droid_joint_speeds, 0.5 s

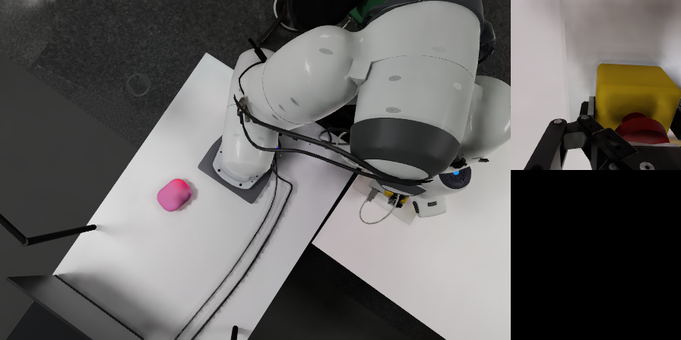R joints -64 20 -9 -149 0 177 17, 453 125 21, 17 0 -99, 0 100 0, 71. Camera 89 -130 954, -4 6 -100, 83 56 0

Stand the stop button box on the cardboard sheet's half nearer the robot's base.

[-0.01, 0.01, 0.01, 0.01, 0.00, 0.00, -0.01, 0.00]
